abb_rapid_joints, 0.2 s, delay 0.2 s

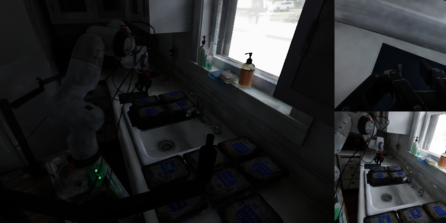R joints 25 34 12 -96 -10 131 -48, 555 395 65, 1 1 -100, -100 -1 -1, 37. Camera -92 -675 673, 54 66 -53, 78 -63 0
MoveAbsJ [24.6,34.0,12.4,-96.3,-9.9,130.6,-48.4], vmax, fine, tool0;
g_MoveTo 36.6;

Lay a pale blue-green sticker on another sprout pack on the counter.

MoveAbsJ [26.5,40.4,12.1,-88.6,-10.5,128.2,-46.5], vmax, fine, tool0;
g_MoveTo 36.9;
